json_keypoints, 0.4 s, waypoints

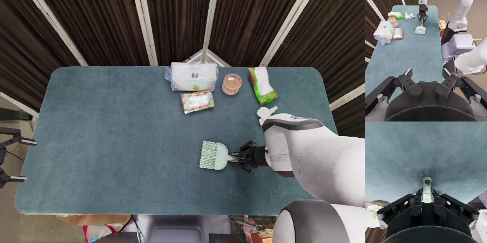R 398 -260 31, 8 59 -81, -99 17 2, 20. L 325 378 319, 1 -56 -83, -100 -3 0, 85. Camera 234 -36 850, 37 0 -93, 2 -100 0
{"right": {"points": [388.2, -330.5, 128.1, 418.4, -263.4, 31.1, 378.5, -256.7, 31.8]}, "left": {"points": [323.2, 444.9, 418.3, 272.3, 376.2, 319.0, 377.3, 379.0, 318.8]}}

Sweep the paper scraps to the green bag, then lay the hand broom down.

{"right": {"points": [395.5, -330.3, 115.2, 419.0, -258.4, 21.2, 394.6, -254.6, 21.3]}, "left": {"points": [323.5, 445.1, 418.4, 272.6, 376.3, 319.2, 377.5, 379.2, 318.9]}}
